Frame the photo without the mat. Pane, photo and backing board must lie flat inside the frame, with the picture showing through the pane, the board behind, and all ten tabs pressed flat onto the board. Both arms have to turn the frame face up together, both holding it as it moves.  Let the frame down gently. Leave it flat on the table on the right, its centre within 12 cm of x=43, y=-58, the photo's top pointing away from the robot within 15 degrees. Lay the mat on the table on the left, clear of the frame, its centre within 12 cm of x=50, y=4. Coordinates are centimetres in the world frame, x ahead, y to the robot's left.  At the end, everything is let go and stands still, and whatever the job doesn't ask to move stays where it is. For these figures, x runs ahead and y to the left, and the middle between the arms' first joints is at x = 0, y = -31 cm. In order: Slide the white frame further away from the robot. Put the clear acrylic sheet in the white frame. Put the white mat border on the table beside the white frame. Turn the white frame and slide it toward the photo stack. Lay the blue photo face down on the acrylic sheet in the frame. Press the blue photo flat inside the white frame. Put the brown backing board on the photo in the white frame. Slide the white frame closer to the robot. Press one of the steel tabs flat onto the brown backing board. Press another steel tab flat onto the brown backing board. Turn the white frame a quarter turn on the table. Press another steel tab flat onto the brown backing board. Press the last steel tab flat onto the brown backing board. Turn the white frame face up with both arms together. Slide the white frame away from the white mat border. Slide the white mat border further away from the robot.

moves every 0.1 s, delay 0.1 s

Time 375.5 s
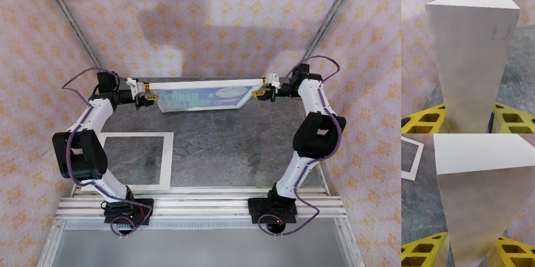C561 R558652394408528528518465592029 L456649387593517532525531408028

R494467512453503528490 L494482528457497485490
R495471513455505528490 L494486528457496485490
R495477511456506527490 L494491526457495485490
R496482513458506525490 L494494526459494487490
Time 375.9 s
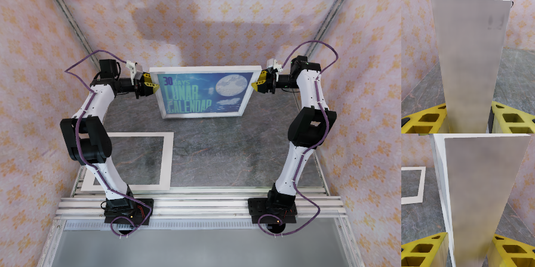C561 R557650402406523525527505596030 L456647398596514525526491404028

R496489514462505522490 L494499526462494489490
R497493515467504520490 L494501527468493491490
R497497514472503518490 L494503525473493492490
R498501514476502517490 L494504524476493493490
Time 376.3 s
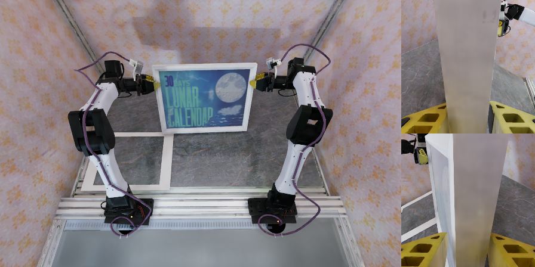C561 R557654406405519524530543585030 L455654402597512522525454415029

R499506512478503515490 L494511520478492494490
R499510510479504514490 L493519517479491494490
R499514506480504513490 L493526514480490494490
R499507504483505510490 L493526514483489494490
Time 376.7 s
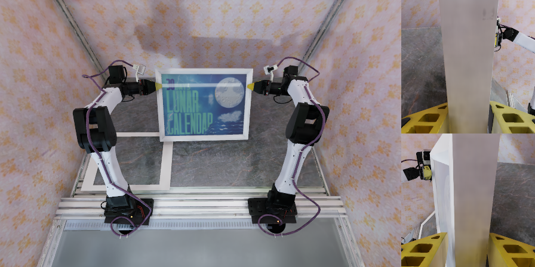C561 R557667409404513524526571566030 L456663405597511522523428435028

R500498504487506508490 L493526515487489495490
R500496504490506507490 L493526516490488496490
R500498505491506506490 L493528517492488496490
R499501506491506506490 L493532518493488497490
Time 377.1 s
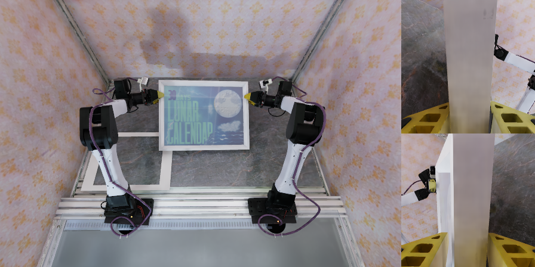C561 R557684407404510527521588542029 L456678403597510523519411459027

R499506507492505505490 L493533519493487497490
R498514506491504506490 L493535519493487498490
R497521504491502505490 L493536518494487499490
R497525502491501505490 L494535518494487500490
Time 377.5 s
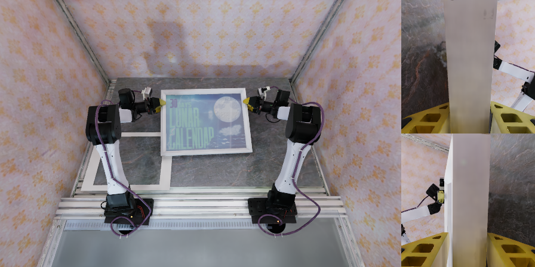C561 R557694407405510531518595525028 L456693402597508523513404477026

R497510502496500503490 L493518520500488502490
R496496503 L493502521504488503490
R496484503505498500490 L493491522509488504490
R496481504506498500490 L493488522510489505490
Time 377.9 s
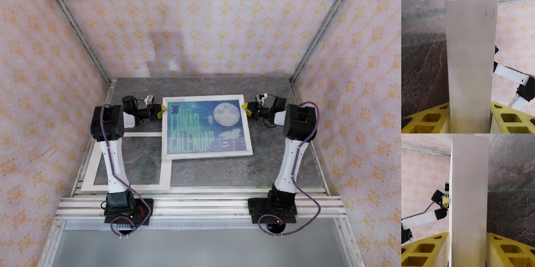C561 R557703406406510532515598514027 L456702400597508523511401488026

R496482503506498500490 L493488522510489505490
R496482503506498500490 L493489522510489505490
R496482503506498500490 L494488521510489505490
R496483503506498500490 L494489520510489505490
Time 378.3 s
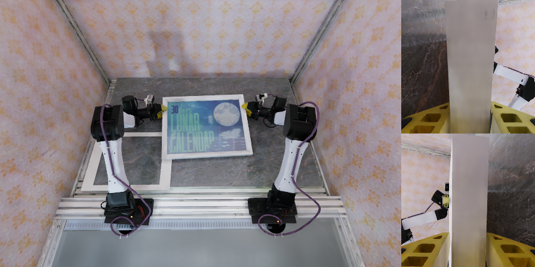C561 R557703407406510532515598515027 L456702401597508523511401488026

R497485502505498500490 L494490520509490504490
R497486502504498500490 L494492519508490504490
R497487501504498500490 L494493518507490504490
R497489500503498500490 L494495517506491504490
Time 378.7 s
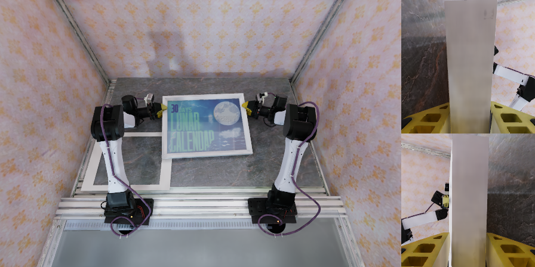C561 R557701407406509532515597517027 L456701401597507524511402486026

R497491499 L494496515505491504490
R497491499 L494496515505491504490
R497492499 L494497515505491504490
R497494499 L494499514504491504490
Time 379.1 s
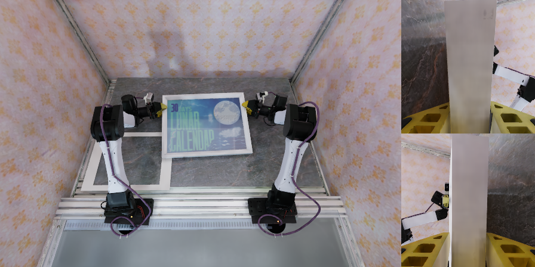C561 R557700408406509532515597518027 L456700402597507524511402484026

R498498498 L495502513503492503490
R498501497 L495504512502493503490
R498502497 L496505510501494502490
R499502497 L496504509500494502490
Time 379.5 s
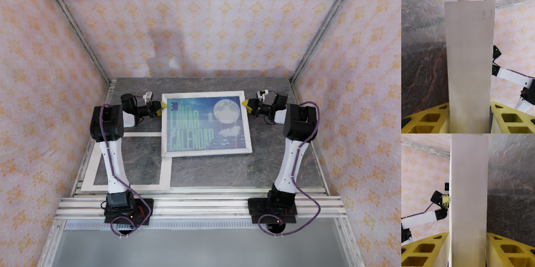C561 R557698408406509532516597520027 L456699403596508527513403481027

R499502497 L496504508500495501490
R499502497 L496503507500496501490
R499502497 L497503506500496501490
R499502497 L498503505500497501490
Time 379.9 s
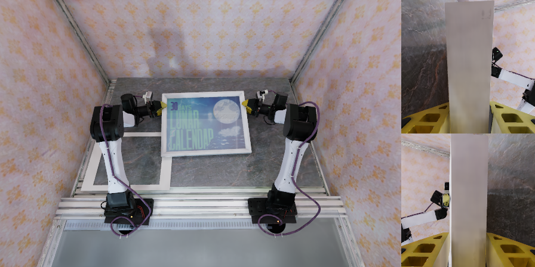C561 R557698408406509532516597520027 L456699404596508528514403481027

R500502498 L499503505500497501490
R500502498 L498503505500497501490
R500502498 L498503505500497501490
R500501498 L498503505
R500501498 L499502504
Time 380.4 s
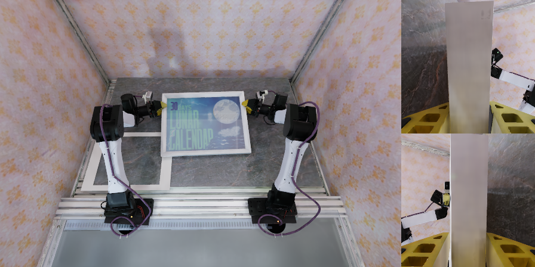C561 R557699408406509532516597520027 L456699404595509529514403481027

L499502504
L499502504
L499502503
L499502503
L499502503
L499502503
L499502502
L499503502
L499503502
L499503502
L500502502
R500501500500500500540 L500502502
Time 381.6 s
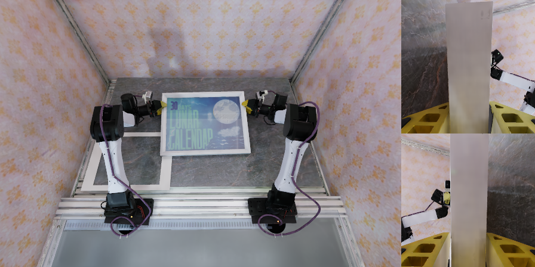C561 R557698408405508531515597520027 L456699405595509530515403481027

R500501500500500500540 L499502501
R500503499499500500533 L499502501
R505508502498503498500 L500499497502502500490
R514509497497503499500 L500499496502503500490
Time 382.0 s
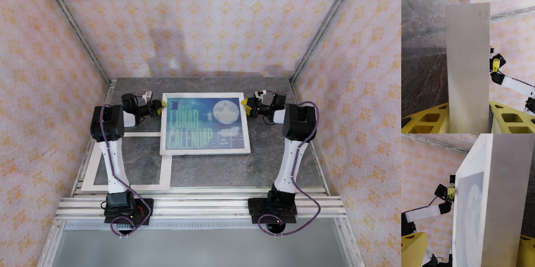C561 R555697406404506527512597521066 L456700406594510533516403484027

R522510492496503499500 L500499496502503500490
R532510495495506497500 L500498496503503500490
R539510499495509495500 L500498496503503500490
R540508508492518481500 L500498496503503499490
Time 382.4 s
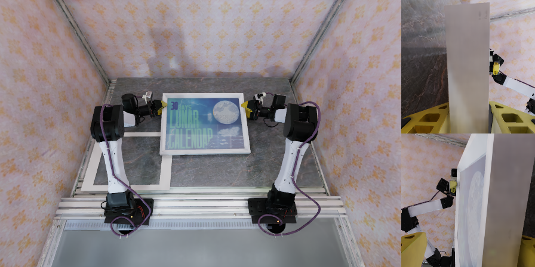C561 R556698402403506524511598519067 L456700406594511533516402485027

R537507513489525468500 L500498496503503499490
R531505510486526454495 L500498496503503499490
R530506503484525446495 L500498496502502499490
R530514497482523441494 L501498496502502500490
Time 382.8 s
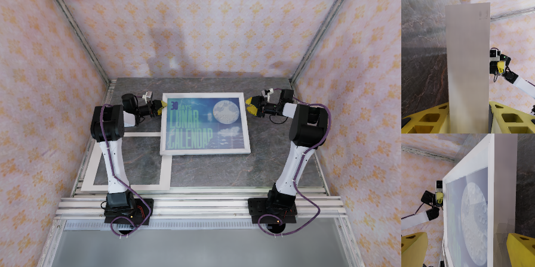C561 R562691403412528538535593512064 L456700406594511533516403485027

R529522494479520439500 L501497496503502500490
R531523495481516437495 L501497497503502500490
R534517496484513435500 L501497497503502500490
R533514496489509435500 L501497497502502500490
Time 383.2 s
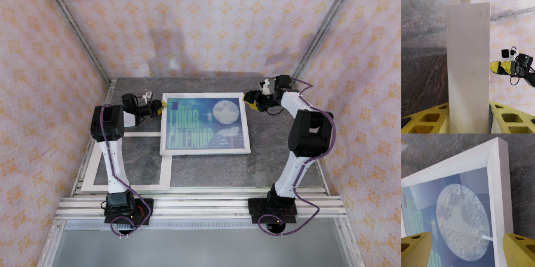C561 R558686403440568541575566500057 L456700406594511533516403485027

R531510498493506436500 L501497497502502500490
R522515498496503445500 L500498497502502500490
R515518501498501454500 L500498497502502500490
R522521503498504466500 L501498497502502500490
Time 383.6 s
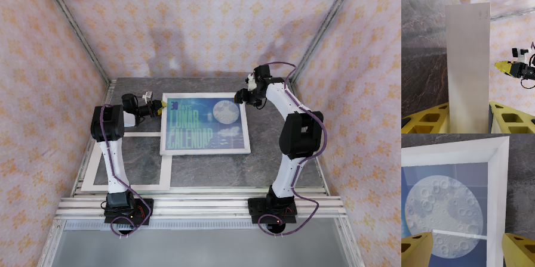C561 R551685401474589538596526505056 L456700406594511533516403485027

R532519507498507475500 L501498497
R538518510498509481500 L500498497
R540517511498510484500 L500498498
R537517511498510485500 L500499498
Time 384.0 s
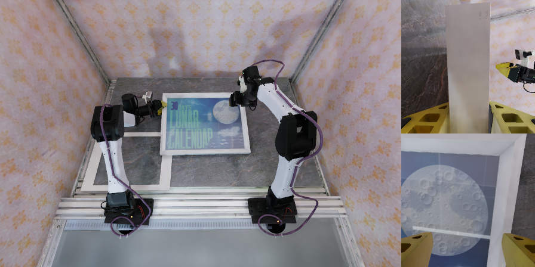C561 R548686399484591537599513510056 L456700406594511533516403485027

R536517511498509486500 L500499498
R532517509498509487500 L501499498
R525515505498507489500 L501499498
R517509502499505491500
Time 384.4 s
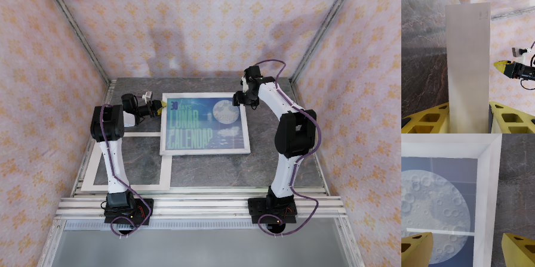C561 R554689401491593537600507505056 L455700406594510533516403484027

R511502502501503494500
R507498502501502496500
R504499502
R502499501
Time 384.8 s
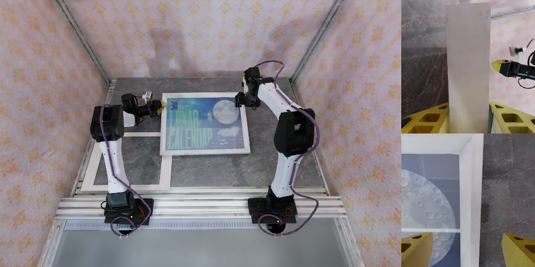C561 R557690402498593536600501502056 L455700406594510532516403484027

hold
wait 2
R499511503
R498520505501501501500
R498523504
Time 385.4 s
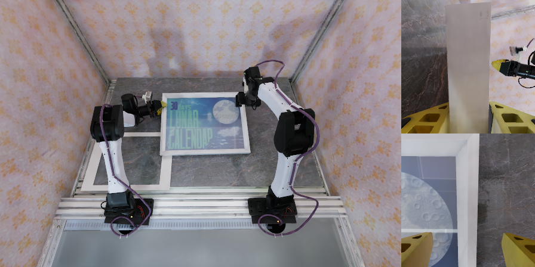C561 R557691402499593536600500502056 L455700406594510532516403483027

R499523503500500501500
R499518501
R499516501
R499513500
